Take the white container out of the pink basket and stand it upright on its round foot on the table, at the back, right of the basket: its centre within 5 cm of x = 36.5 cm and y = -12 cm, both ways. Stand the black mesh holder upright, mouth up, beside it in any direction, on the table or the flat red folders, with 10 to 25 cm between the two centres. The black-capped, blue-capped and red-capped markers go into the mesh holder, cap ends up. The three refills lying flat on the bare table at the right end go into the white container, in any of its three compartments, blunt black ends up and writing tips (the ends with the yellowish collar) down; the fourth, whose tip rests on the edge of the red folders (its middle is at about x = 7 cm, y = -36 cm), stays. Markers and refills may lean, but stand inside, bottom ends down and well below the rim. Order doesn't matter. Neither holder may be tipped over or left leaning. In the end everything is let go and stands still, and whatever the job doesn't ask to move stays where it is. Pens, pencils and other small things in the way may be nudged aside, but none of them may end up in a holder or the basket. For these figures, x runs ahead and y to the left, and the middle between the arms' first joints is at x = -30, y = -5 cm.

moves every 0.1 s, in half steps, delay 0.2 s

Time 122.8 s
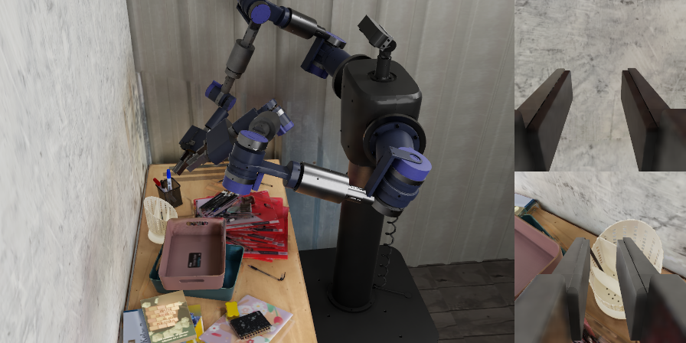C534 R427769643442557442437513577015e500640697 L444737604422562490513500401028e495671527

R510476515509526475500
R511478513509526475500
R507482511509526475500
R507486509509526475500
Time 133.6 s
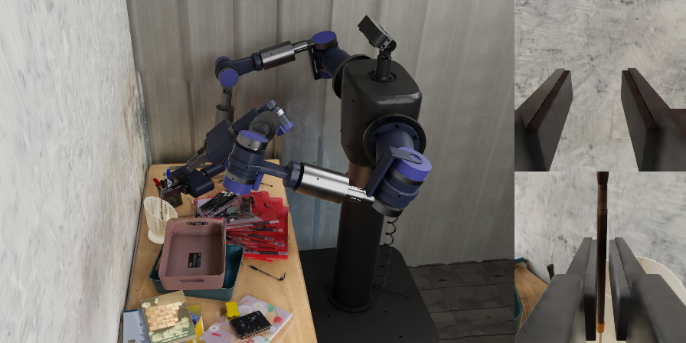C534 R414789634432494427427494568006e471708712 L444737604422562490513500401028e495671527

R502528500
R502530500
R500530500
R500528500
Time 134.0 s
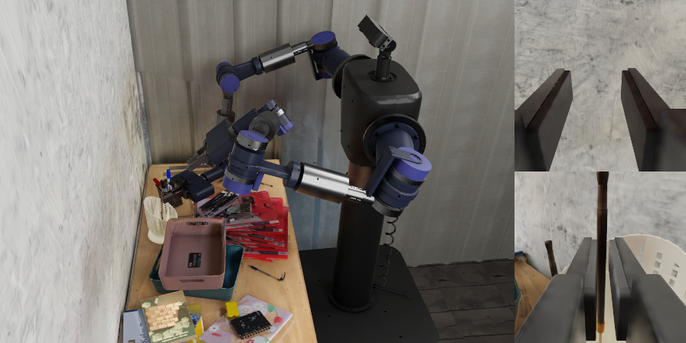C534 R414794634432494427427494568006e472714711 L444737604422562490513500401028e495671527

R500522500
R500520500
R500512500500500500514
R502504498500500500508
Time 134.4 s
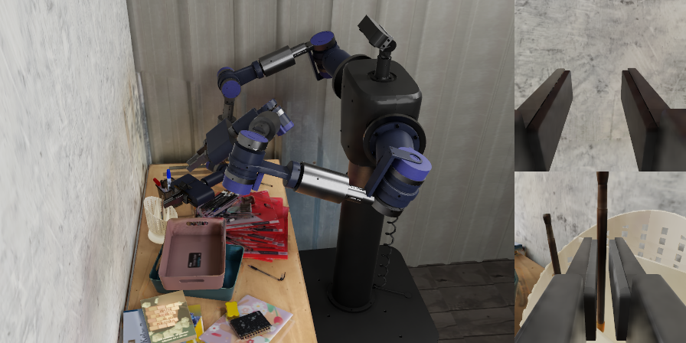C534 R414799634432494427427494568006e473719711 L444737604422562490513500401028e495671527

hold
hold
hold
hold
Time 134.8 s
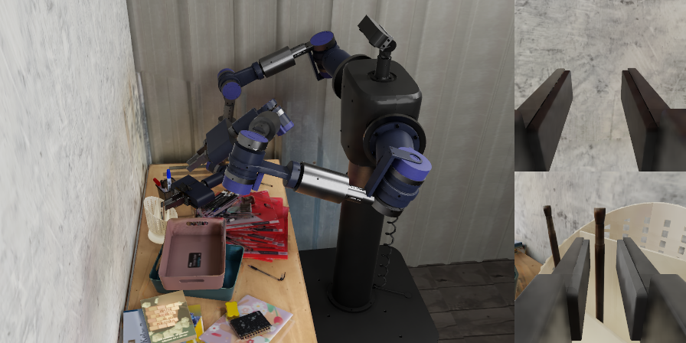C534 R414800634432494426427494568015e474720711 L444737604422562490513500401028e495671527

hold
R514458520
R530416539
R526416541512488501500
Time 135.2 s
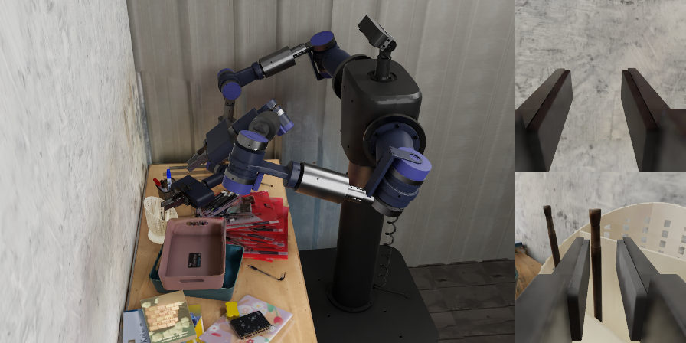C534 R415799634433494426427495568015e473717711 L444737604422562490513500401028e495671527

R524442537524476503500
R520450536528474503500
R520454534528474503500
R519456530526472503500
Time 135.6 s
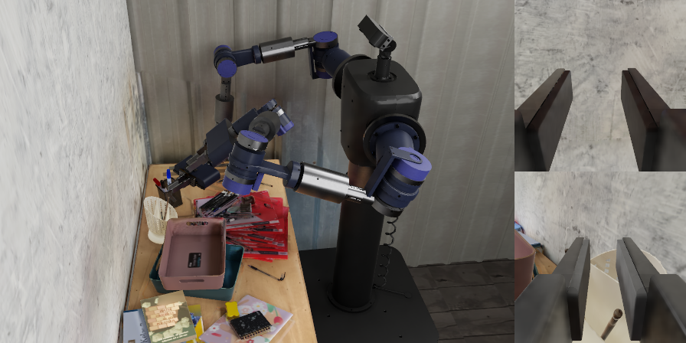C534 R421785642441502419420487558015e470697716 L444737604422562490513500401028e495671527

R519460528526472503500
R517462528528474503500
R517464526528474503500
R516466522528472505500
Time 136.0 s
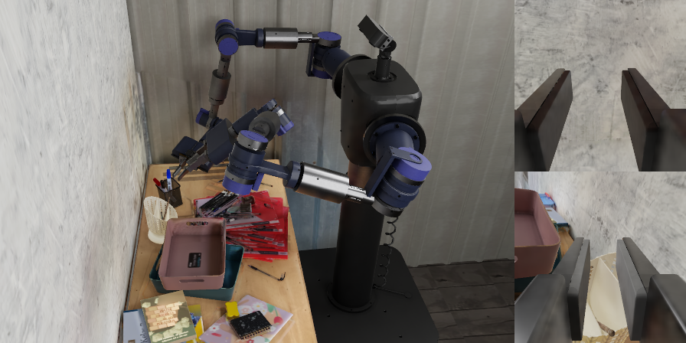C534 R426777649458519411410476537015e472677717 L444737604422562490513500401028e495671527

R514470520528472505500
R512474517528472503500
R512476517528472503500
R510480515528472503500
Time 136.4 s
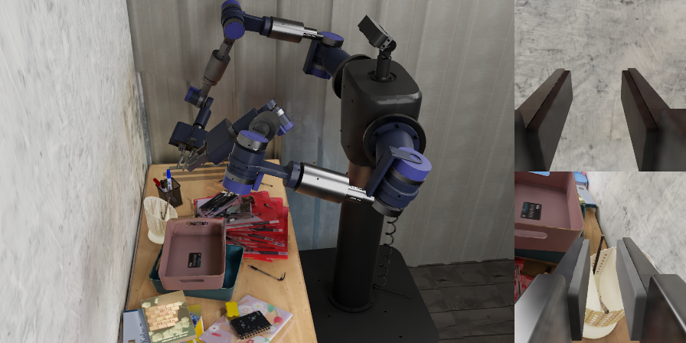C534 R430771654476536410406470513015e478661715 L444737604422562490513500401028e495671527

R511482513528472503500
R509486511528472505500
R507488509528472505500
R506494505516482502500
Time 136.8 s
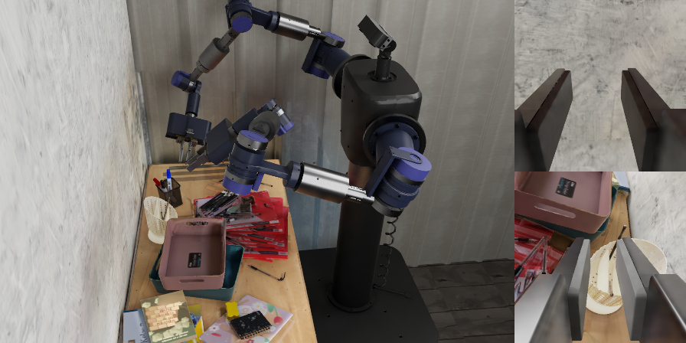C534 R432768657493554416406468487015e485654708 L444737604422562490513500401028e495671527

R502498500504494500500
hold
hold
hold
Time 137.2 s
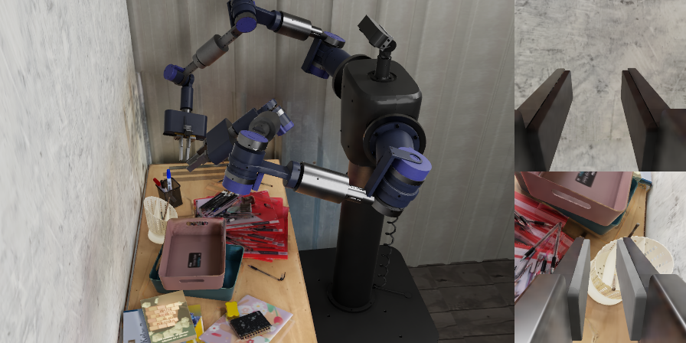C534 R433766657500562421409468475015e488653703 L444737604422562490513500401028e495671527

R512534519508494501500e492516495
R546620575526476501500e477558486
R595708645544456499500e460608478
R636744700555438494500e458642475
R589642628533462493500e477588486
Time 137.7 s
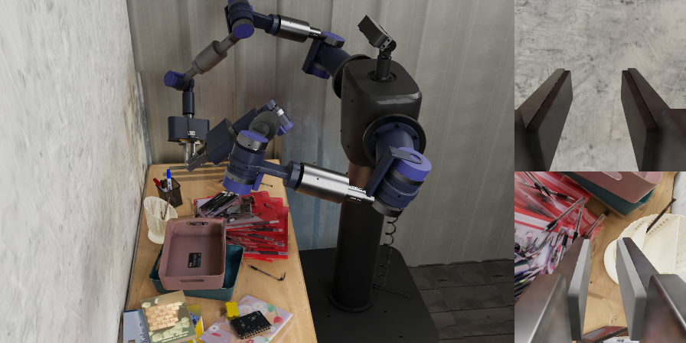C534 R439783669509571431413472460015e485660702 L444737604422562490513500401028e495671527

R591616628527460491500e485588488
R611626663530446487500e485608486
R596596635526458487500e491590491
R538534554511484495500e498534496
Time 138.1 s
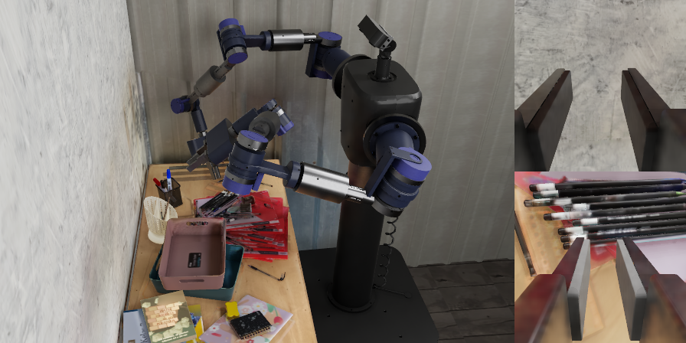C534 R462818701533586460434491426014e480680698 L444737604422562490513500401028e495671527

R509506509
hold
hold
hold
